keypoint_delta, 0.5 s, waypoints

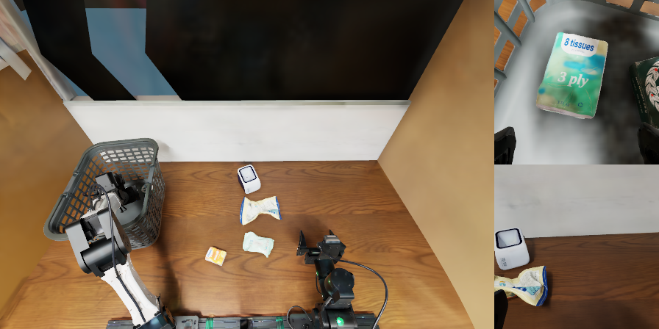R 244 678 288, -1 6 100, 100 1 1, 98. L -540 779 498, -31 78 55, 88 2 47, 76. Camera 871, 1 74 67, 100 -1 0

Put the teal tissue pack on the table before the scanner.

R500500500496500500505500500 L470534542513528458509506496
